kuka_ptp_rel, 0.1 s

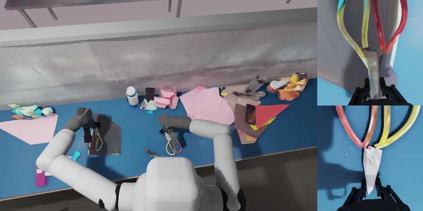R joints 75 6 -112 -68 -45 -48 43, 392 0 15, 0 0 -100, -57 82 0, 18. L joints -93 65 130 -70 64 -56 -9, 398 489 61, 0 0 -100, -9 100 0, 20. Camera 56 57 1256, 40 0 -92, 2 -100 1

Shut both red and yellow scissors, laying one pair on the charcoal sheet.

R: GRIP(0.0)
L: PTP_REL {A1 0.00, A2 0.09, A3 0.03, A4 0.16, A5 0.35, A6 -0.01, A7 0.44}
L: GRIP(0.0)
